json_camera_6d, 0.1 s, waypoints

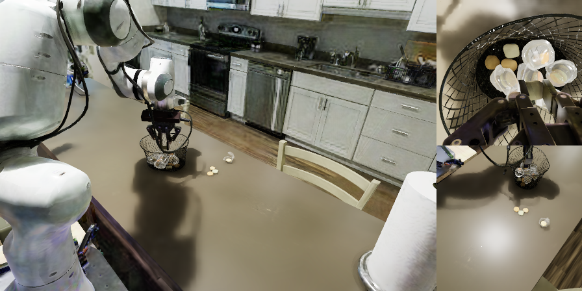R -216 3 1104, -6 88 47, -100 -7 0, 23. Camera 625, 5 -88 -47
{"arm": {"position": [-0.216, 0.003, 1.104], "rotation": [-0.033, 0.467, -0.883, -0.998, -0.067, 0.002], "gripper": 0.023}}

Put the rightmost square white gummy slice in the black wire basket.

{"arm": {"position": [-0.218, 0.033, 1.120], "rotation": [-0.034, 0.464, -0.885, -0.998, -0.068, 0.003], "gripper": 0.000}}
